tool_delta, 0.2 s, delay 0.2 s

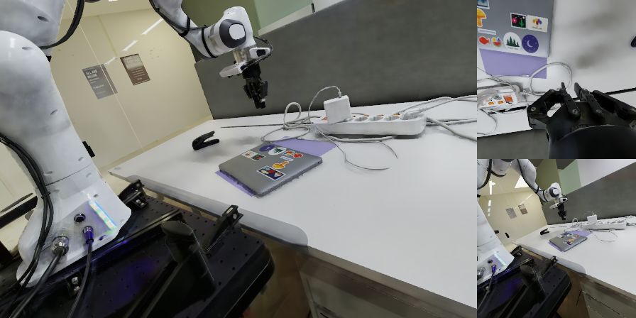R 33 181 981, -1 100 1, -55 -1 84, 26. Camera 320, -11 35 93, 95 31 0

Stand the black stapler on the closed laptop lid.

R544546499501500510509
